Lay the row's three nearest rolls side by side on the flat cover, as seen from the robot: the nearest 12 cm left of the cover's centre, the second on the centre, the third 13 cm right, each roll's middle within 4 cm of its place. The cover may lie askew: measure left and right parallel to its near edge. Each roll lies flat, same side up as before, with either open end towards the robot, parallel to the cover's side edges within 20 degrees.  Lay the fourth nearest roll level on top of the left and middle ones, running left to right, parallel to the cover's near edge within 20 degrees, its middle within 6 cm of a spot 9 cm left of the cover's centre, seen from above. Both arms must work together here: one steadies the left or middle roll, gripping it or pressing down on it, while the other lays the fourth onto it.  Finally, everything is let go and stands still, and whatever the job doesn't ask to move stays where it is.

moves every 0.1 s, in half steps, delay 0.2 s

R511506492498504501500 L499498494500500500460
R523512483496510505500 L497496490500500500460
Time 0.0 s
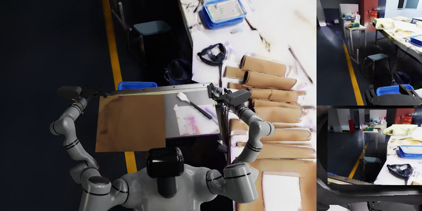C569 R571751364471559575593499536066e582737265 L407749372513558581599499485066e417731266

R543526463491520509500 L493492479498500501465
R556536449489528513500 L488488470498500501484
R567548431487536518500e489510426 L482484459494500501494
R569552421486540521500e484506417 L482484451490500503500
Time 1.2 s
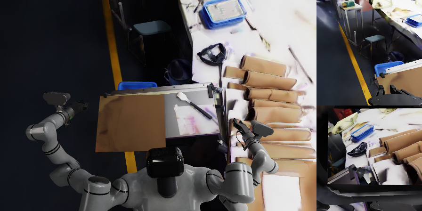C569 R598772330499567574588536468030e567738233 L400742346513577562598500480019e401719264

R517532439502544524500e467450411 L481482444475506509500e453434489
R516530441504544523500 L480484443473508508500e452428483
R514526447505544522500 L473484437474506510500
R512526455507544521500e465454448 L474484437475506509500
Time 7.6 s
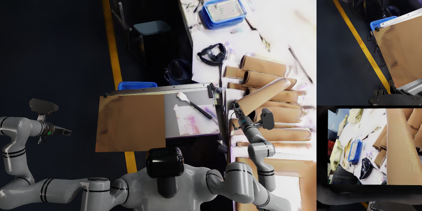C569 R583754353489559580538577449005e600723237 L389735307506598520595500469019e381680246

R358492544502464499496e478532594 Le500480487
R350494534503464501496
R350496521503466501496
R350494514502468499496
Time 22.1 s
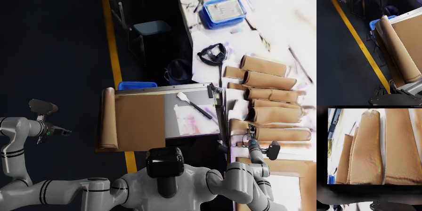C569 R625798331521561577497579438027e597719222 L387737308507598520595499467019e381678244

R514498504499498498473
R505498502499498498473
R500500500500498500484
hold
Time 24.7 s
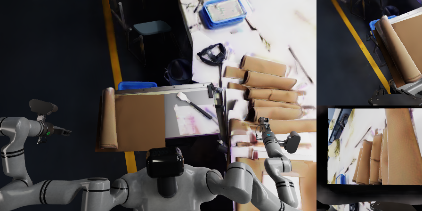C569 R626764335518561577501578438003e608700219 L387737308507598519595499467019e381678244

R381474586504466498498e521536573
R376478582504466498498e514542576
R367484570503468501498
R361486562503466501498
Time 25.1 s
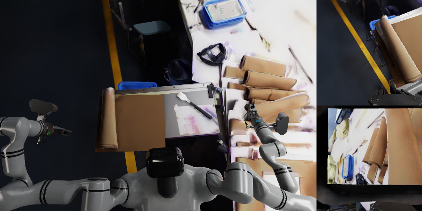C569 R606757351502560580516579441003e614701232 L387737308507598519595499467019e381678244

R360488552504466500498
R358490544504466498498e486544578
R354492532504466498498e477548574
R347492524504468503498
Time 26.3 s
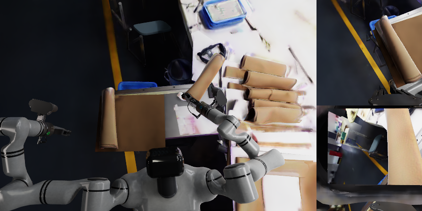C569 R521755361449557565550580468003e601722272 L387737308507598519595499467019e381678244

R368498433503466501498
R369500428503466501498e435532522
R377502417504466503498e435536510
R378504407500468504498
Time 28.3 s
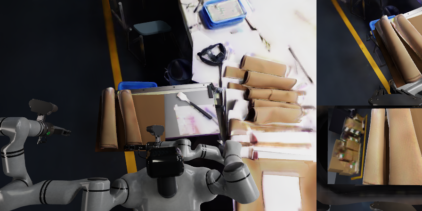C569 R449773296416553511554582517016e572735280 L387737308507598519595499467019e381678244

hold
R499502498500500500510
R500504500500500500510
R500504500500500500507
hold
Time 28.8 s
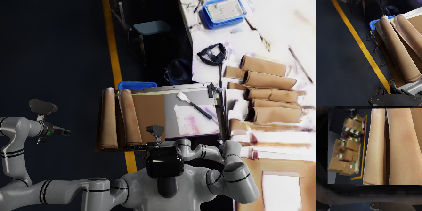C569 R449773296416553511554582517021e572735279 L387737308507598519595499467019e381678244

hold
hold
R508498489500494500500
R517494481500490500500
R528486476500486500500
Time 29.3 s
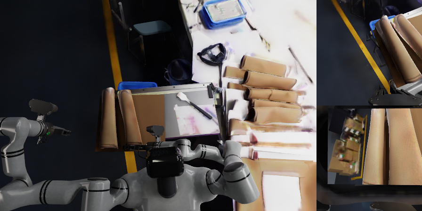C569 R449773296416553510554582517025e573735280 L387737308507598519595499467019e381678244

R532480471500484500500
R538448495501492497500
R542418518501502497500
R549442569502518492500
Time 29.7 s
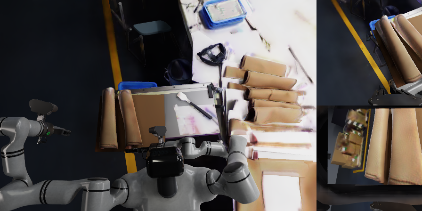C569 R454769291415553502552583521025e578730285 L387737308507598519595499467019e381678244

R560486606500528484500
R573510624500534479500
R573512617498534480500e511488508
R583516610497534481500e513492500
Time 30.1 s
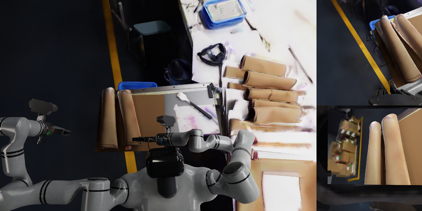C569 R465760306420559514560579512025e583725289 L387737308507598519595499467019e381678244

R589518604493536483500
R599520598492536481500
R605518595492536481500
R611514585493534483500
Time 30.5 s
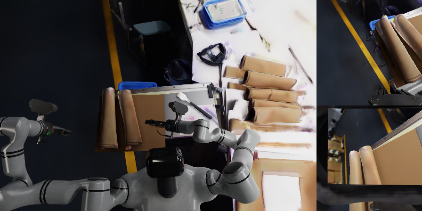C569 R482763328434568530570571493025e586723290 L387737308507598519595499467019e381678244

R618514579491536484500e522488495
R624516569490536485500e520492491
R627518558487538484500
R632514546485538485500
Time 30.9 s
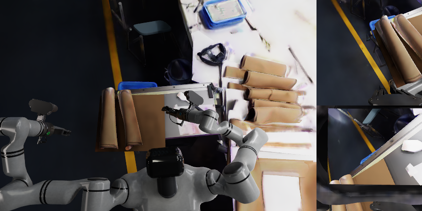C569 R507766347453578541572561467025e591718291 L387737308507598519595499467019e381678244

R635510542486538487500
R640508531484538488500
R643508520484538488500e525488487
R643508506483538489500e523490483
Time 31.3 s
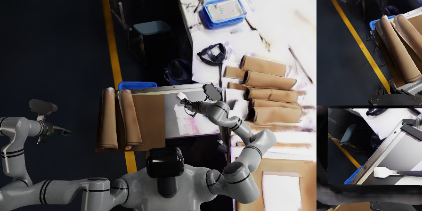C569 R530768355469585543566551445025e596715290 L387737308507598519595499467019e381678244

R641510496481540490500
R640506485482542492500
R639502479480542493500
R636504462479542495500
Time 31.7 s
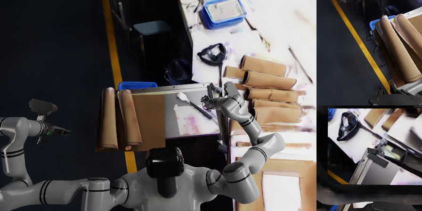C569 R558770356487592538551539423025e602712287 L387737308507598519595499467019e381678244

R633502455479542495500
R628508442477542496500e525490470
R621506438479542500500e520492471
R600518436480538502500
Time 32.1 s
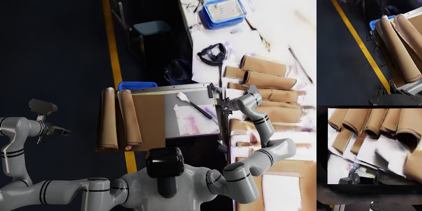C569 R585771348499597526526525407025e608707282 L387737308507598519595499467019e381678244

R581526440482534501500
R545530462489520501500
R525532479496510500500
R507520496
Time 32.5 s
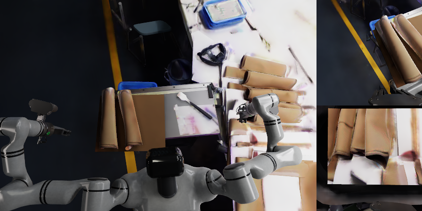C569 R603775337503599513502513401025e611707277 L387737308507598519595499467019e381678244

R501508497
hold
hold
R508508502
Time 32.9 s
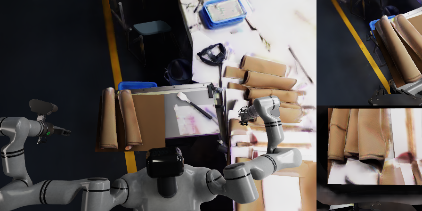C569 R605778335503599512499512401025e611708275 L387737308507598519595499467019e381678244

R516516505
R533538507
R544554510
R550562509
R549562510
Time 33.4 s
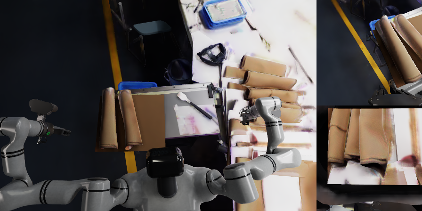C569 R610783337503599512500512401025e611709275 L387737308507598519595499467019e381678244

R539548508
R526532506
R519518506
R516514505
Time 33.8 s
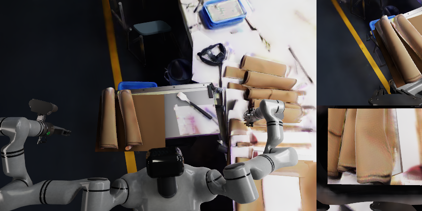C569 R619794338504599512499512401025e609710276 L387737308507598519595499467019e381678244

R509506504502500499475
R499502503502500499475
R498500501500500500485
hold
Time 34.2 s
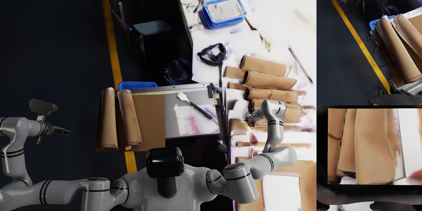C569 R622797339504599512499512401009e609711277 L387737308507598519595499467019e381678244

hold
hold
R500486500
R500472500
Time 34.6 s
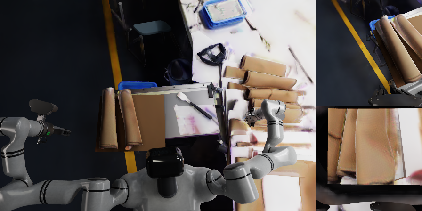C569 R622797339504599512499512401004e609711277 L387737308507598519595499467019e381678244

R503438501
R505412502
R506396503
R506394503
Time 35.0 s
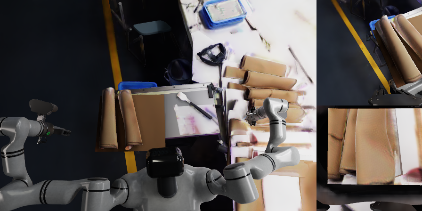C569 R621789338503599512498512401004e610708276 L387737308507598519595499467019e381678244

R505418504
R505446504e504484507
R501474502e498498505
R501490502
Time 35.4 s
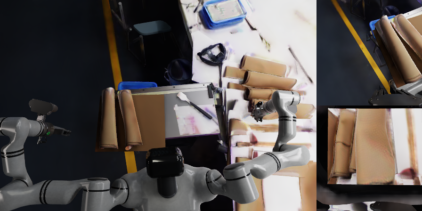C569 R622771338504599512498512401004e614700277 L387737308507598519595499467019e381678244

hold
hold
hold
hold
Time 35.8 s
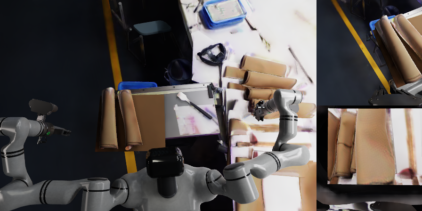C569 R622769338504599512499512401004e614700278 L387737308507598519595499467019e381678244

R494488506
R488474507500496500497
R458462523502486499497
R431458533502478499497
R395464541502470499497
R379470541500466500497
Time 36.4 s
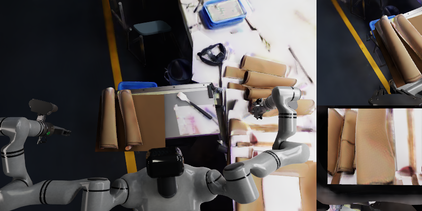C569 R616764340503599512504512401004e613698281 L387737308507598519595499467019e381678244

R364476535501460502497
R362478527503460501497
R360482515500458500497
R358484507500458500497
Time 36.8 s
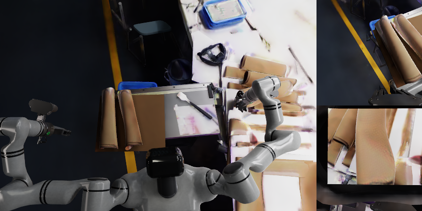C569 R592759348501599513528512405004e606697291 L387737308507598519595499467019e381678244

R357486496500458500497
R358488486500456500497
R361490476501454502497e448490542
R363490466501454502497e448486538
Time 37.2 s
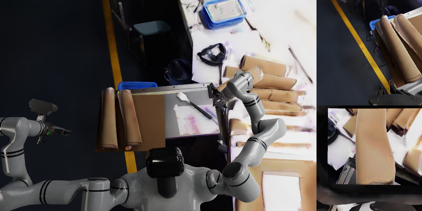C569 R565756348498599513554512417004e596698302 L387737308507598519595499467019e381678244

R370490455500454500497
R371490447500452500497
R378494435500452500497
R382496426501452502497e435484527
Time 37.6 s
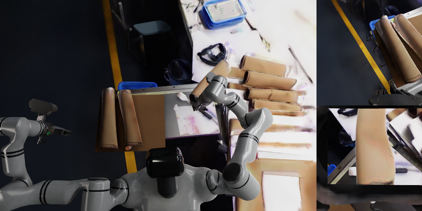C569 R539754340494599511577512438004e584696309 L387737308507598519595499467019e381678244

R393500417500450500497e439482522
R400500413500450500497
R411508408500450500497
R418516401501450502497
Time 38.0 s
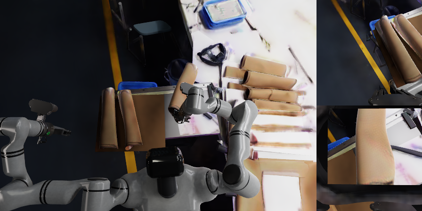C569 R516754325491599509594512467004e571695314 L387737308507598519595499467019e381678244

R433534402501454502497e443508499
R443548408500456500497e447516495
R463552436500470500497
R475550459498482501497
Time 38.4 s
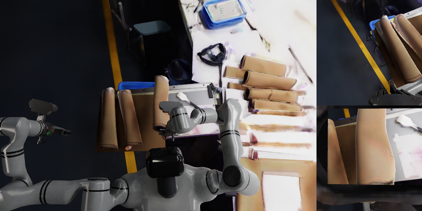C569 R502759306488599506599512500004e559697315 L387737308507598519595499467019e381678244

R488546479500490500497
R492542486
R496536493
R497532495
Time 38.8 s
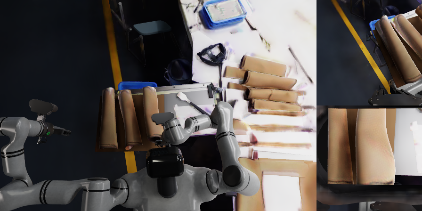C569 R497769299488599505599512512004e555702313 L387737308507598519595499467019e381678244

R500520496498500501526
R501508497498500501526
R500500500500500500521
R500500500500500500505
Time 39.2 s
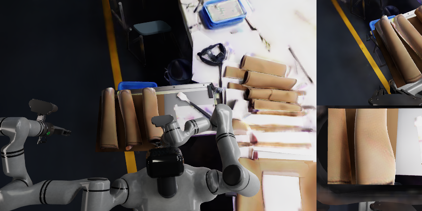C569 R497774298487599504598512513016e555705312 L387737308507598519595499467019e381678244

hold
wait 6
R503486501 L516502500500498500500
R503470501 L530506500
R502450504 L560514501502494499500
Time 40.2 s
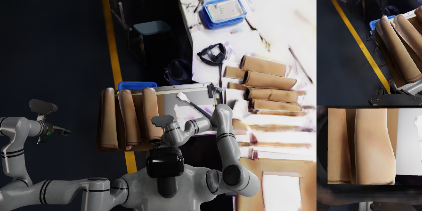C569 R497774298487599504598513513029e555705312 L388737308507598519595499468019e381678244

R503438505502502499500 L581522501501486497500
R506414528503514501500 L589532499500478496500
R511396549503522501500 L588538502498470496500
R522422582504536503536 L582546503501464497500
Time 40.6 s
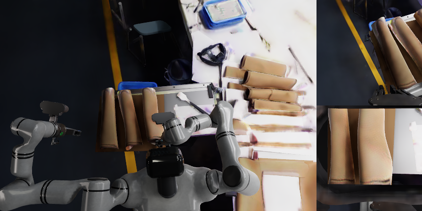C569 R497763299487599504599513510029e554699314 L400740308506598520597498478019e381681245

R529456598505546504536 L576552506501462497500
R543488608506552503525e561476503 L565566503500470496500
R549504610506552503507e562484500 L558574507503478496500
R562514610506552503500 L540576503501488497500
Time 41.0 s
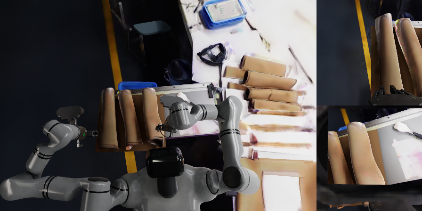C569 R502750315486598510598516484061e559691316 L415750308503598520600496506019e382686251

R572518607506552503500 L527570503
R588524602505550502500 L513552502
R596526600507550501500 L509534500
R607528592507550501500 L504516500
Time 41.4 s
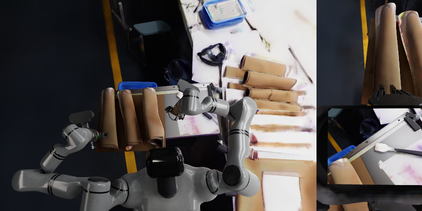C569 R514753336489598519586519452065e572690315 L422765308502598521599495514019e384695254

R614528583507550501500 L502506499
R624530573507548501500e555530468
R630530566509546500500e552532465
R636534549506546499500
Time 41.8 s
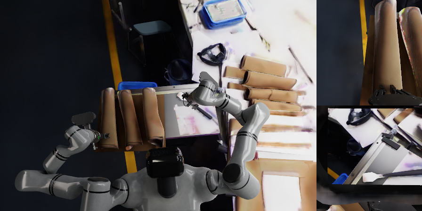C569 R538759356497596528562524425065e585694309 L422768308502598521599495513019e385698253

R638532541506544499500
R643530531508542498500
R644532522507540496500
R646534509505538497500
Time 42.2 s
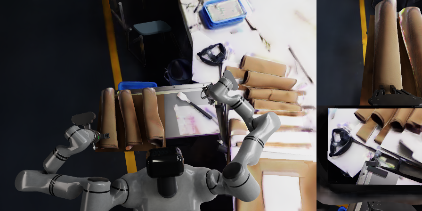C569 R562764364505595532540527412065e594698303 L422768308502598521599495513019e385698253

R646536500505538497500e537528448
R645540487507536496500e533532443
R640550476505534497500
R619558471503530496500
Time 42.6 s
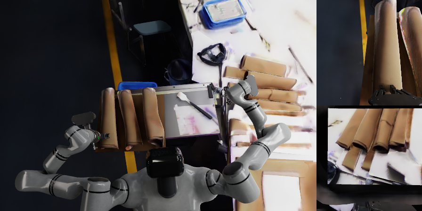C569 R591771367516593534517531407065e603702293 L422768308502598521599495513019e385698253

R602558474503524496500
R554552482502514499500
R526546486500508500500
R501526497
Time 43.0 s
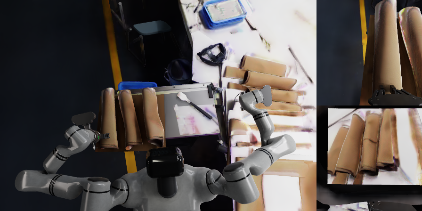C569 R613781362525591533500534406065e607706284 L422768308502598521599495513019e385698253

R501512497
hold
hold
hold
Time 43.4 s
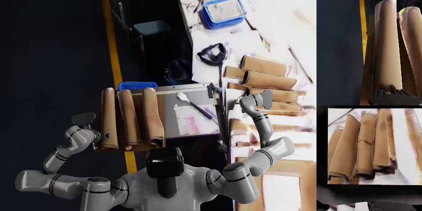C569 R615786361525591532498534406065e607708282 L422768308502598521599495513019e385698253

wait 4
R514498497
R528498494
R560498485501506490500
R582498483504510482500
R593502483507512471500
R595506487508516464500
